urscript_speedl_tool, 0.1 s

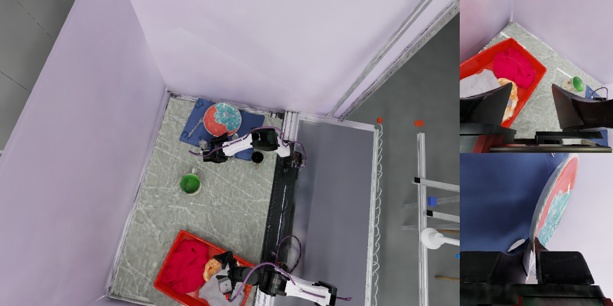R -29 1402 514, -11 55 83, -11 -84 54, 8. L -54 1175 -154, -95 31 -1, -14 -40 91, 87. Camera 1460, 0 96 28, 100 0 0

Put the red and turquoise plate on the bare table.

speedl(in_tool([-0.003, -0.004, 0.001, 0.01, -0.01, -0.02]), a=5) # right
rq_move(255) # right
speedl(in_tool([0.000, 0.000, 0.000, 0.00, 0.00, 0.00]), a=5) # left
rq_move(0) # left
